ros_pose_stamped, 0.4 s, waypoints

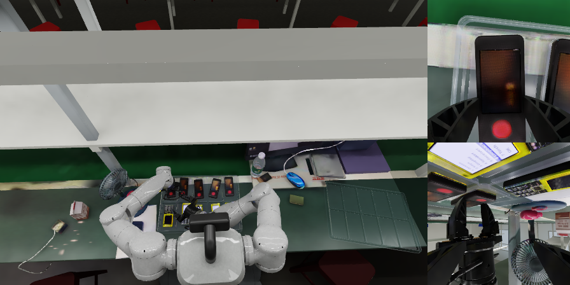R 325 173 102, 59 73 -34, -77 63 0, 80. L 445 227 17, 15 1 -99, 8 -100 0, 55. Camera -135 3 1391, 55 -4 -83, -6 -100 1
right_pose: {position: {x: 0.3245, y: 0.1728, z: 0.1018}, orientation: {x: -0.352, y: 0.740, z: 0.245, w: 0.518}}
right_gripper: {position: 0.0796}
left_pose: {position: {x: 0.4448, y: 0.2266, z: 0.0166}, orientation: {x: -0.996, y: -0.038, z: -0.076, w: 0.002}}
left_gripper: {position: 0.0549}

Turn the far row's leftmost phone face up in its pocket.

right_pose: {position: {x: 0.3245, y: 0.1727, z: 0.1018}, orientation: {x: -0.352, y: 0.740, z: 0.245, w: 0.518}}
right_gripper: {position: 0.0799}
left_pose: {position: {x: 0.4316, y: 0.2260, z: 0.0415}, orientation: {x: -0.995, y: -0.076, z: -0.064, w: 0.000}}
left_gripper: {position: 0.0441}
